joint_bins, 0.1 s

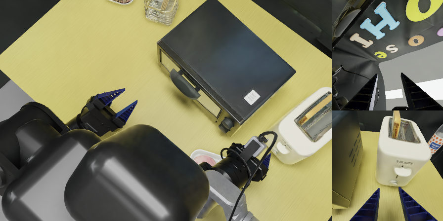R joints -43 -43 79 -122 17 97 0, 394 -171 124, 83 -19 -52, -10 -98 19, 39. L joints 27 35 -30 -93 18 -75 -44, 235 205 252, 84 -30 46, -4 81 59, 48. Camera 75 -67 1178, 21 18 -96, 65 -76 0

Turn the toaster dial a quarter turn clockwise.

130 132 132 137 135 127 129 100 128 128 128 128 128 128 128 117
